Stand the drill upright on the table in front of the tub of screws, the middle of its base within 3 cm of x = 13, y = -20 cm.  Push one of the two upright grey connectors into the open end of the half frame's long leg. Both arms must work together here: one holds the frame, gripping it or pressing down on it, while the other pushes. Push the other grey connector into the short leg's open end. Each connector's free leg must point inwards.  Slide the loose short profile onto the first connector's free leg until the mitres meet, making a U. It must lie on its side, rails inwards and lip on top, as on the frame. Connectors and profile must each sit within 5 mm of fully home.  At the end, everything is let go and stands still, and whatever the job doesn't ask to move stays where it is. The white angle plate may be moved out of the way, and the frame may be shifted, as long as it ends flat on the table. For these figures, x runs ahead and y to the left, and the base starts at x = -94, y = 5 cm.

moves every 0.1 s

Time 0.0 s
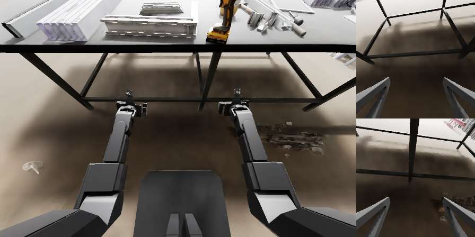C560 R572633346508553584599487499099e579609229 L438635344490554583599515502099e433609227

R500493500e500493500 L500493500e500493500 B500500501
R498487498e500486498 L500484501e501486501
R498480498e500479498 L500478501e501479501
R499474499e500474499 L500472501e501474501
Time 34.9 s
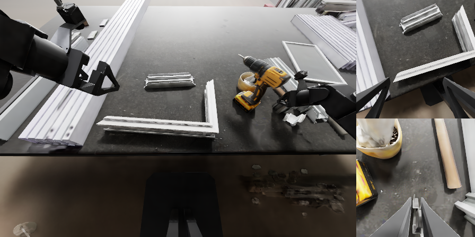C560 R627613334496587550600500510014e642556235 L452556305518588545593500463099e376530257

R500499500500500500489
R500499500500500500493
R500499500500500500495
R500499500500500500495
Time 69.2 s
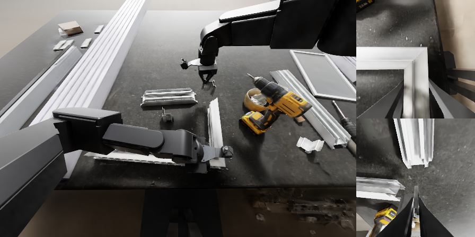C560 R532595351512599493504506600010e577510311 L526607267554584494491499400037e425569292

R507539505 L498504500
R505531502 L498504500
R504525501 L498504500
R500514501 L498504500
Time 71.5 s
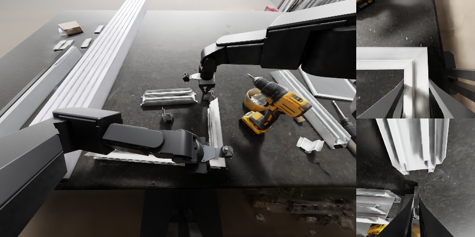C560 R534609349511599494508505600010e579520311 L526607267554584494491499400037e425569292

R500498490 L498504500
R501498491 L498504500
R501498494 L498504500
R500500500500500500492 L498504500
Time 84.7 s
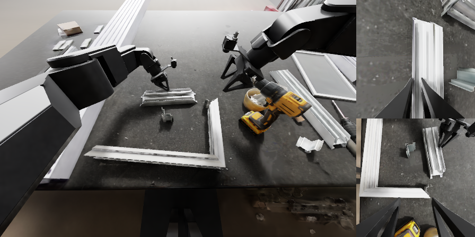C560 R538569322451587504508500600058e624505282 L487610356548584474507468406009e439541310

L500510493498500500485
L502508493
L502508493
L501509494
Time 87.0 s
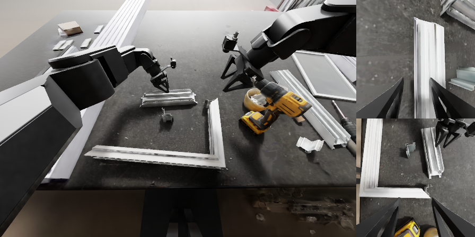C560 R538569322451587504508500600058e624505282 L487610356548584474507467406048e439541310

L502497493499499501500
L502500488
L495508489
L493511492
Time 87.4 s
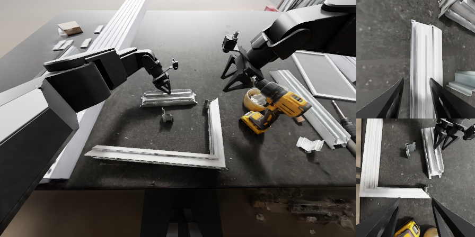C560 R538569322451587504508500600058e624505282 L490611353548583473506466406048e436542309

L494510493
L493507495
L493505497
L493502499
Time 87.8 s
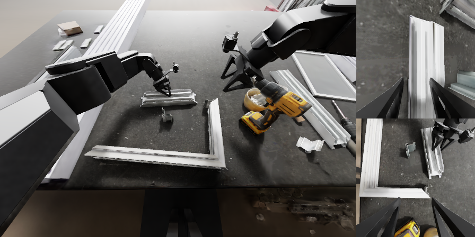C560 R538569322451587504508500600058e624505282 L490613352548583473506466406048e436544308

L493501499
L493501499
L493501499
L493501499
L493501499
L494501499
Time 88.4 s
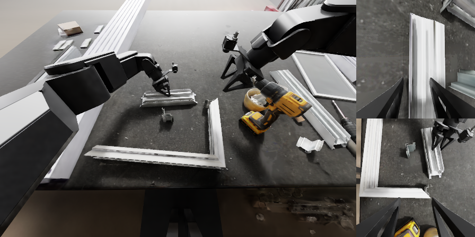C560 R538569322451587504508500600058e624505282 L488614352548584473507466406048e435544308

L497500499
hold
hold
hold
hold
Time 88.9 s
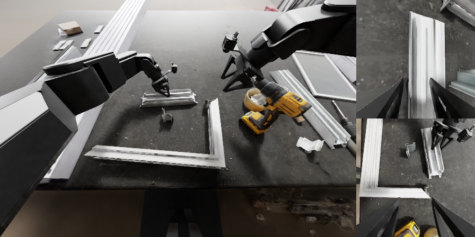C560 R538569322451587504508500600058e624505282 L488614352548584473507466406048e435544308

L500499500500500500460
L500499500500500500460
L500499500500500500466
L499499501500500500472
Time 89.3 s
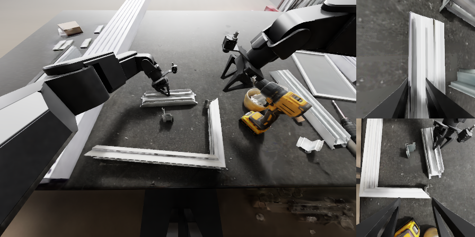C560 R538569322451587504508500600058e624505282 L488614352548584473506466406029e434544308

L499499501500500500472
L499500501500499500472
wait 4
L499485501
L498470501501500501490
L498456500509502500490
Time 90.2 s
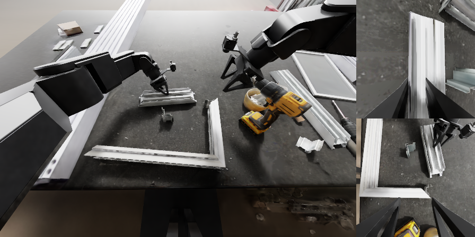C560 R538569322451587504508500600058e624505282 L486611351547584474511466407029e428543306

L501445501515504499490
L497446500523506500490
L496455501529504500490
L491469492528505498490
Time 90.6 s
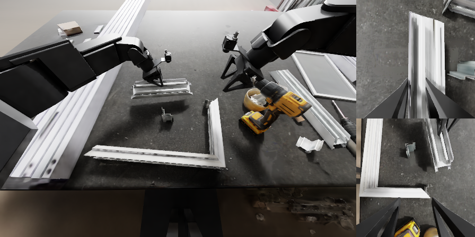C560 R538569322451587504508500600058e624505282 L480596354543590504511499401029e410538299

L487480490529505500490
L485491486527504500490e460519464
L485494483527505500490e463521461
L485492486528503499490
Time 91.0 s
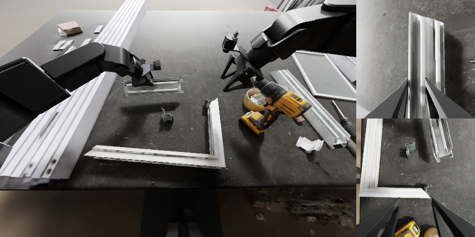C560 R538569322451587504508500600058e624505282 L469595354539582541508541409029e393543284

L482490487528503500490
L483491487528503500490
L482494487527503501490
L486501486525503500490
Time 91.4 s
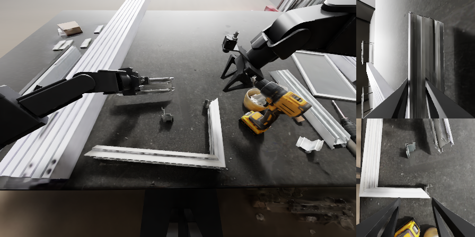C560 R538569322451587504508500600058e624505282 L458593352538558572505576436029e383547269

L486504490526502501490
L492513490520501501490
L495519491514501500490
L499521495509501500490
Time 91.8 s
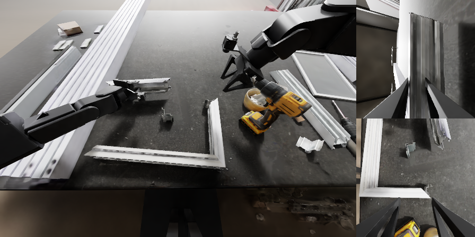C560 R538569322451587504508500600058e624505282 L454595350539534586503593462029e380553261

L498526498503499500490
L499524501
L506521501
L509515501
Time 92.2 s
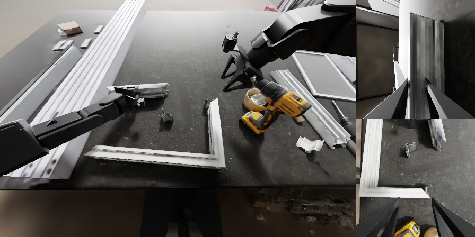C560 R538569322451587504508500600058e624505282 L451603350538532587502593464029e381556260

L508513500
L508508500e506509500
L508505500
L508502501
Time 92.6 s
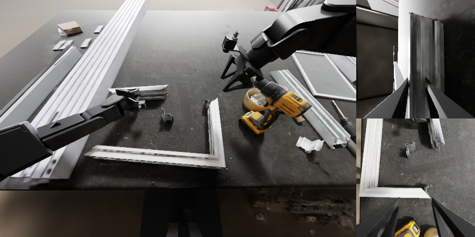C560 R538569322451587504508500600058e624505282 L452605349538532587502593464029e382558259

L508501501
L508501501
L508501502
L506500501
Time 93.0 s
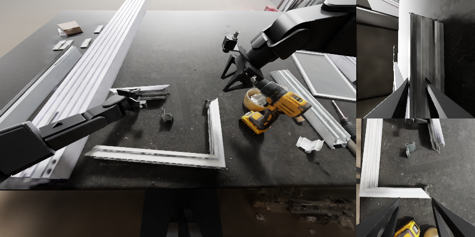C560 R538569322451587504508500600058e624505282 L453605349538532587503593464029e383558260

L503500501
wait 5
L501499500
L500499500
L500499500500500500516
L500498500500500500516
L500498500500500500514
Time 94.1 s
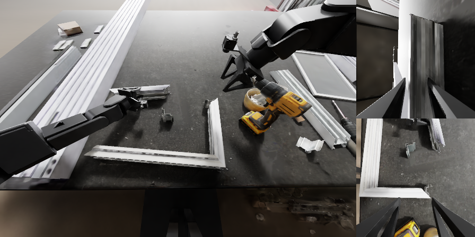C560 R538569322451587504508500600058e624505282 L454605350539532587503593464041e383559260

L497497500
L497498500
L497498500
L497498500
L498497496
L500495492
L499491486
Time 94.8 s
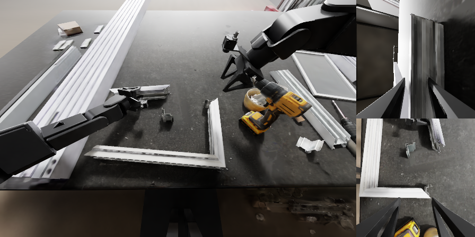C560 R538569322451587504508500600058e624505282 L454604349538532587503593465042e383558259

L500489479
L502487471
L504486467
L507489475495496499487
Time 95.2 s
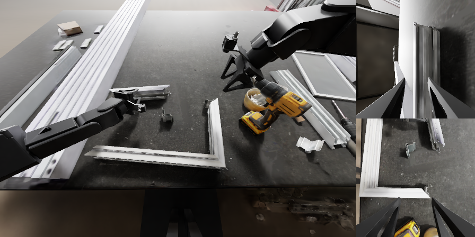C560 R538569322451587504508500600058e624505282 L453600341535534587504593463040e379556256

L509495484490490499487
L517493489488485497493
L524487492486480495500
L532484492486481493500
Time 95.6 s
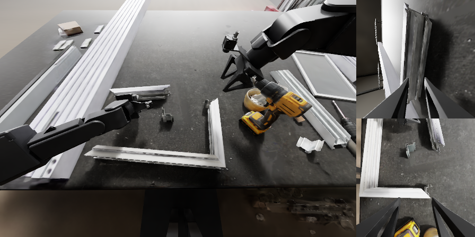C560 R538569322451587504508500600058e624505282 L455603335508555583518581444029e383560258

L530479496488481494500
L524481497488479495500
L526483497488480494500e537527524
L526485496487480494500e532502540
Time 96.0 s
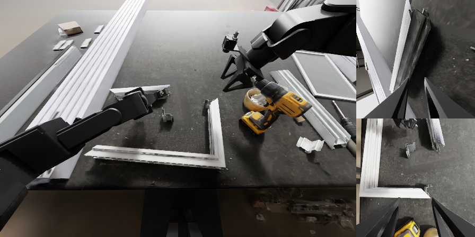C560 R538569322451587504508500600058e624505282 L462600331485573566542565437029e395566270

L523485498487478493500
L519485500489481496500
L505489496486475499500e550373590
L503493493485472497500e549411559
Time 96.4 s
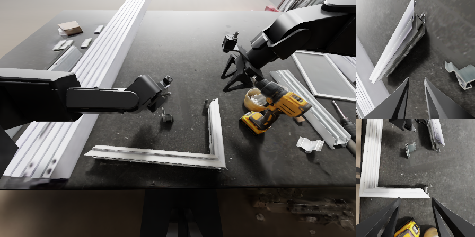C560 R538569322451587504508500600058e624505282 L469597328478588543571544445029e407539297

L510488498490476495500e537453532
L516493495490479489500
L515498493489477488500
L518496496490476486500e510504504
